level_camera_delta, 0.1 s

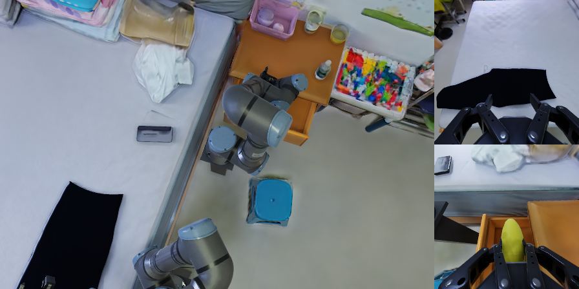R 181 1695 640, -53 83 16, 31 1 95, 42. L -587 1302 -217, -45 88 16, 34 0 94, 88. Camera 1718, 0 98 22, 100 0 0

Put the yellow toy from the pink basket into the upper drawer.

R492530490500501503460
